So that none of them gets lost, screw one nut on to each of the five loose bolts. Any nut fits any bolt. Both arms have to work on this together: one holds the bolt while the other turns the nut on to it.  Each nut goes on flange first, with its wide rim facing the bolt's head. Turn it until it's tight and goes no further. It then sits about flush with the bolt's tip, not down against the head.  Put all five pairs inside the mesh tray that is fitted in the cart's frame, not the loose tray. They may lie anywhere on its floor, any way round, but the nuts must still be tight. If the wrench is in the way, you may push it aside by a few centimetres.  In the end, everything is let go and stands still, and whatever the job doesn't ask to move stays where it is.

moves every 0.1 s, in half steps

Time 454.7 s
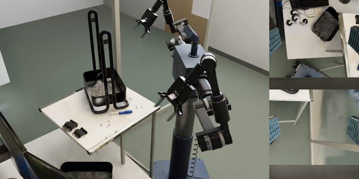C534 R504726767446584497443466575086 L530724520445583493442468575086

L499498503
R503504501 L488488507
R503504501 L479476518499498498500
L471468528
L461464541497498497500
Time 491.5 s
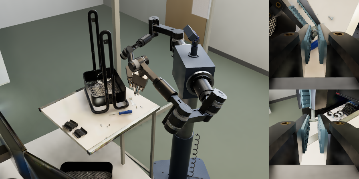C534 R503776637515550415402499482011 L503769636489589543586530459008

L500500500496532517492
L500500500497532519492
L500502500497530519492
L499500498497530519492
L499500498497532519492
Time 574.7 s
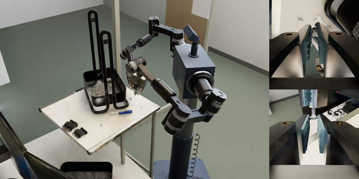C534 R503776638515551415401502484011 L503770636492589545417469546008

L501500502493590544492
L500500500500500500493
L500500500500500500492
L500500500496534517492
L500500500500508504492
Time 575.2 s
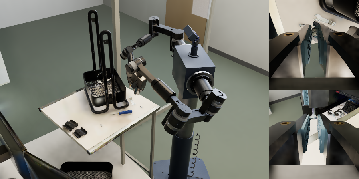C534 R503776638515551415401502484011 L503770636492589545437461567008

hold
hold
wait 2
L501500502500500500514
L500500500500500500514
L500500500500500500512
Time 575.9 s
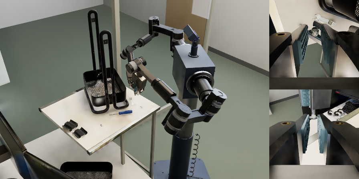C534 R503776638515550415401502484011 L503770636492589545437460567019

hold
hold
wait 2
L502474486
L506448473
L503462481504458479500
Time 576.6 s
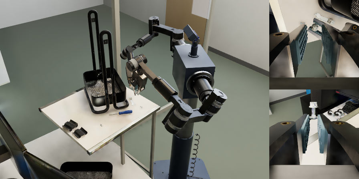C534 R503776638515550415401502484011 L504764633492589545431462562020

L500490496507416457500
L500500500508408453500
L500500500508406453500
L500500500509408455500
L500500500509408455500
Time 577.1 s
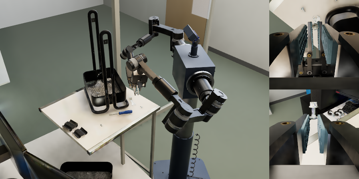C534 R503776638515550415401502484011 L504763633492589545403503478020

L500500500504450474500
L500500500500492496500
hold
hold
R487472534506510499490
R474442570513522499490
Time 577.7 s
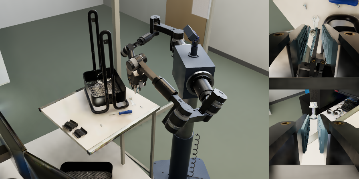C534 R502772642511553416401504489011 L503763633492589545407509465020

R466432583516524502490
R466432581516522502490
R466430583516522502490
R466432583516524502490
R467430584517524504490
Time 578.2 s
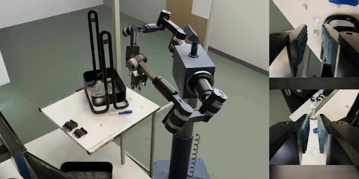C534 R494756662495564423401505510011 L503763633492589545407509465020

R468428582516522502490
R468430582518522501490
R468430582518524501490
R483458545517478534490
R496488511519432564490
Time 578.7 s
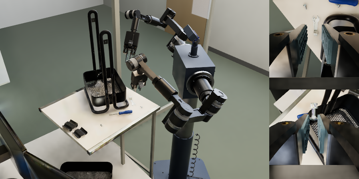C534 R486740681481574435402490518011 L503763633492589545407509465020

R500500500518422566490
R500500500518422566490
R500500500518424566490
R500500500518424566490
R500500500512458536490
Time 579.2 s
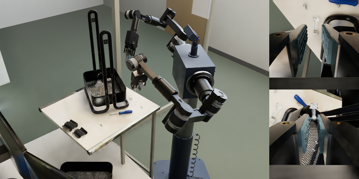C534 R486740681481574435445438445011 L503763633492589545407509465020

R500500500502494505490
hold
hold
R481512502503500503490
R434544503511496510490
R381586502524490520490
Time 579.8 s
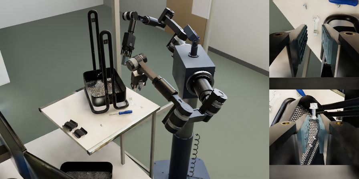C534 R476746682478577440453438437011 L503763633492589545407509465020

R348626503535486524490
R341656502540480526490
R358674501544474525490
R384668501542474521490
R422640497533478516490
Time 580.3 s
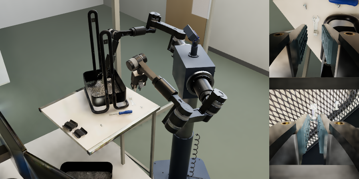C534 R441783683469588464480457412011 L503763633492589545407509465020

R459590496521484508490
R489534494507494501490
R500508496
hold
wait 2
R500500500500500500517
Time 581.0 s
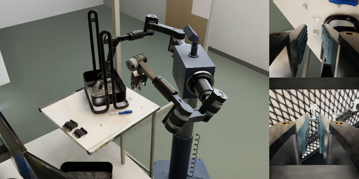C534 R436794683468590470488464407011 L503763633492589545407509465020

R500500500500500500517
R500500500500500500515
R500500500500500500505
hold
hold
